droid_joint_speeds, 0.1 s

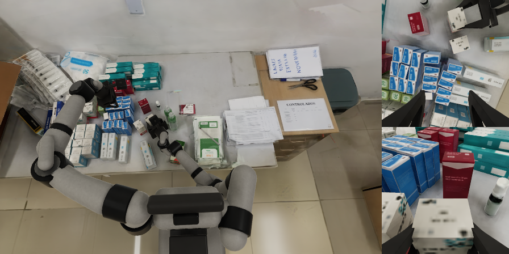R joints 10 -6 -42 -91 -10 16 5, 481 201 77, 78 57 -27, 59 -81 -1, 44. L joints -80 63 -69 -84 22 23 -74, 475 326 298, 8 -25 -97, -95 -30 0, 47. Camera -41 -17 1161, 40 0 -91, -2 -100 -1

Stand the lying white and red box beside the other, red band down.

[0.01, -0.02, 0.02, 0.08, -0.01, -0.08, -0.01, 0.56, 0.00, 0.00, 0.00, 0.00, 0.00, 0.00, 0.00, 0.46]
